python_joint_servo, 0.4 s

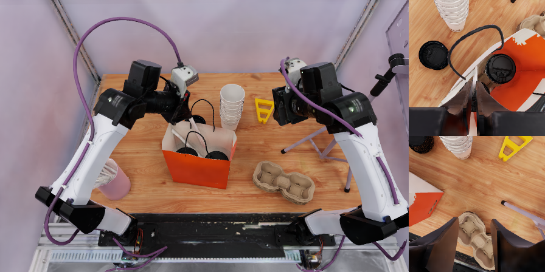R joints 22 77 104 -71 0 0, 280 -193 341, 67 27 -70, 38 -93 1, 37. L joints -29 82 102 -59 23 12, 281 80 340, 43 -69 -58, -81 -58 9, 4. Camera -166 22 945, 52 2 -85, 0 -100 -2
right.servo_j([0.387, 1.339, 1.810, -1.243, -0.001, -0.004])
right.gripper.move(0.037)
left.servo_j([-0.503, 1.429, 1.772, -1.027, 0.407, 0.206])
left.gripper.move(0.004)

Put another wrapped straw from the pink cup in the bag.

right.gripper.move(0.036)
left.servo_j([-0.462, 1.332, 1.474, -0.804, 0.469, 0.222])
left.gripper.move(0.001)
